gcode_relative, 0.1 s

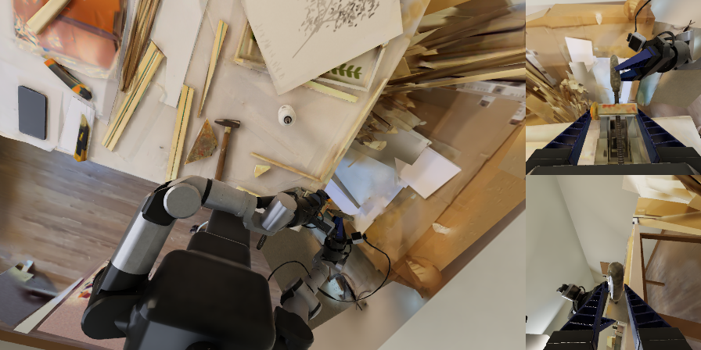R 227 -380 34, 90 36 23, 25 -1 -97, 37. L 237 -296 35, -2 -78 -63, -100 3 0, 78. Camera 571 96 769, -38 -17 -91, 39 -92 1

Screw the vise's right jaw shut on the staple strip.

T1 G91 G1 X0.0 Y-1.1 Z0.8 A-0.3 B0.5 C0.3 S37.2
T2 G91 G1 X0.0 Y0.0 Z0.0 A0.0 B0.0 C0.0 S50.0
